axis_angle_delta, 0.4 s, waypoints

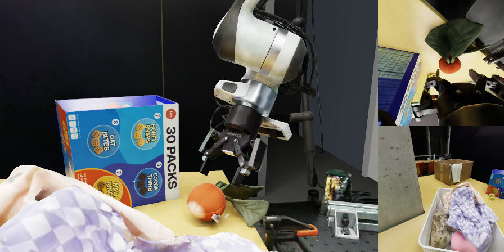R 432 -227 82, 44 36 -83, -62 78 1, 88. Camera 538 471 357, -6 -97 -22, -100 6 0

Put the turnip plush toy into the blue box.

position: 2.7 1.3 -5.5; rotation: -0.76 0.63 -0.17 1.4; gripper: 8.8
